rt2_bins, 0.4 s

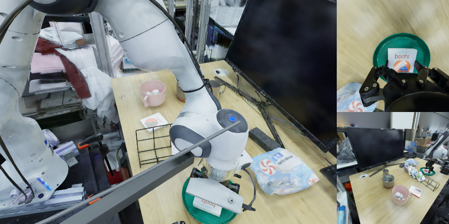R 463 -292 17, -1 1 -100, -64 77 1, 87. Camera 202 -527 667, 33 68 -66, 90 -43 0

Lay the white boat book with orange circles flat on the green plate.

0 128 128 128 128 128 128 34
